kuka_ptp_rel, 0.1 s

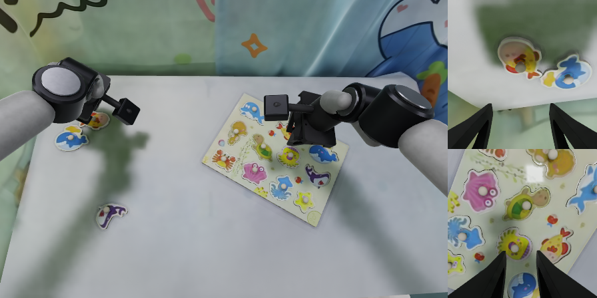R joints -42 56 -47 -97 -2 26 -67, 482 -235 97, 3 26 -97, 100 -9 1, 28. L joints -55 21 -64 -61 -46 19 -75, 579 219 67, 15 41 -90, -94 34 0, 55. Camera 251 -48 607, 37 -7 -93, -5 -100 6

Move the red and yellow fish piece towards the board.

R: GRIP(28.4)
L: PTP_REL {A1 0.81, A2 -0.79, A3 0.24, A4 1.02, A5 -0.66, A6 0.03, A7 0.83}
L: GRIP(27.0)
